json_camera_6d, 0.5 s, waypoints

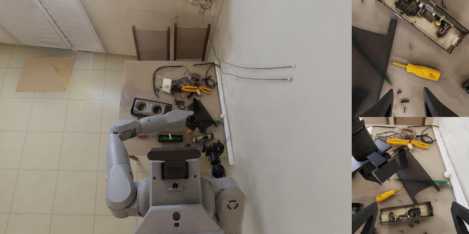R 235 163 1182, -4 -73 68, 100 -3 2, 89. L 141 70 1338, 22 34 91, -68 73 -10, 35. Camera 1413, 1 -33 -95
{"right": {"position": [0.235, 0.163, 1.182], "rotation": [-0.005, -0.679, -0.735, 0.999, -0.031, 0.021], "gripper": 0.089}, "left": {"position": [0.141, 0.070, 1.338], "rotation": [0.698, 0.599, -0.392, -0.680, 0.726, -0.104], "gripper": 0.035}}

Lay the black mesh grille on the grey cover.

{"right": {"position": [0.235, 0.163, 1.182], "rotation": [-0.006, -0.678, -0.735, 0.999, -0.032, 0.021], "gripper": 0.089}, "left": {"position": [0.311, 0.041, 1.373], "rotation": [0.508, 0.785, -0.356, -0.841, 0.541, -0.007], "gripper": 0.036}}
